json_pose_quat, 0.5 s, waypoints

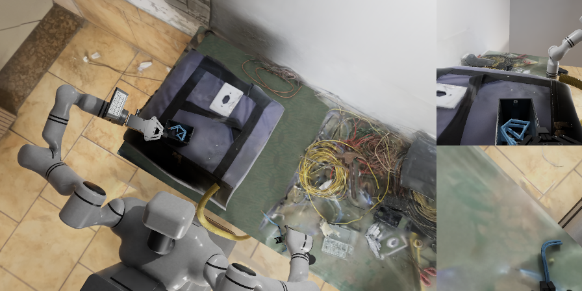R 181 -392 7, 0 1 -100, -68 73 1, 3. L 287 189 416, 15 -88 -45, -99 -17 1, 1. Camera 124 -112 1520, 19 11 -98, 46 -89 -1
{"right": {"position": [0.181, -0.392, 0.007], "rotation": [0.000, 0.368, -0.930, -0.003], "gripper": 0.003}, "left": {"position": [0.287, 0.189, 0.416], "rotation": [0.340, 0.653, -0.547, 0.399], "gripper": 0.001}}

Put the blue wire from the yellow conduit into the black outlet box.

{"right": {"position": [0.187, -0.391, 0.070], "rotation": [0.002, 0.401, -0.916, -0.001], "gripper": 0.000}, "left": {"rotation": [0.340, 0.653, -0.547, 0.398], "gripper": 0.000}}
